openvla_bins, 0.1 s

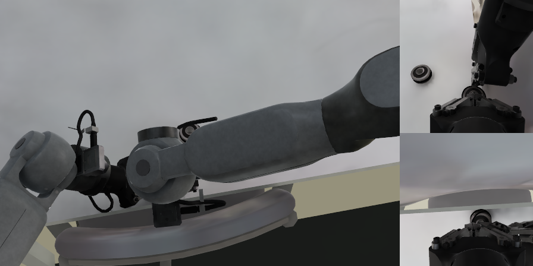R -45 105 1093, 5 17 98, -99 13 2, 1. L -62 109 1098, 67 19 72, 12 93 -36, 0. Camera 1083, 0 -38 -93

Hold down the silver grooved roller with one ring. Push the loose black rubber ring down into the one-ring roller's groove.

128 128 128 128 128 128 0 127 129 129 126 128 129 0
